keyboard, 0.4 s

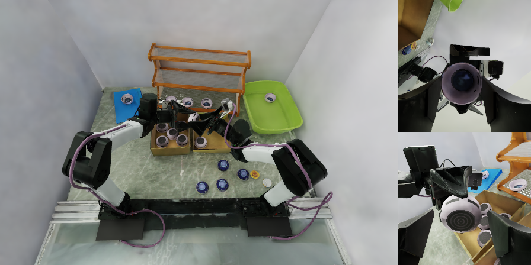R 2 622 454, -81 -18 55, 42 46 78, 87. L -19 633 463, 93 24 26, 9 -87 49, 64. Camera 854, 2 85 53, 100 -2 0

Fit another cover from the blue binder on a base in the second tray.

R> r2 w1 x37 L> x15
